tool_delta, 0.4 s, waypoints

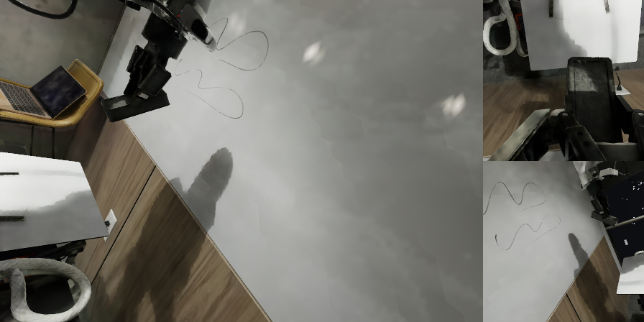R -207 109 439, -6 100 2, -72 -5 70, 46. Camera 464, 15 22 96, 84 -54 0

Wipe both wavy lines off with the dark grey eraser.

R506515380496440488460
